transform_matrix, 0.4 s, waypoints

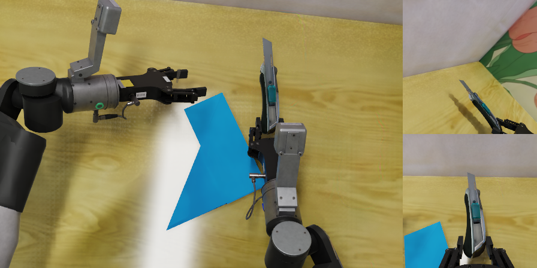R 427 -69 66, 87 13 -48, 10 -99 -8, 35. L 474 86 119, 34 -86 -39, -63 -51 58, 69. Camera 163 26 981, 25 3 -97, 12 -99 0
right matrix: 0.483 0.102 0.870 0.427 -0.021 -0.992 0.127 -0.069 0.875 -0.080 -0.477 0.066; gripper: 0.035
left matrix: 0.696 -0.631 0.342 0.474 -0.045 -0.513 -0.857 0.086 0.717 0.581 -0.385 0.119; gripper: 0.069

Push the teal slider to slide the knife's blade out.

right matrix: 0.597 -0.031 0.802 0.416 -0.037 -0.999 -0.011 -0.124 0.801 -0.023 -0.598 0.039; gripper: 0.000
left matrix: 0.646 -0.704 0.295 0.465 -0.223 -0.544 -0.809 0.079 0.730 0.457 -0.508 0.096; gripper: 0.070
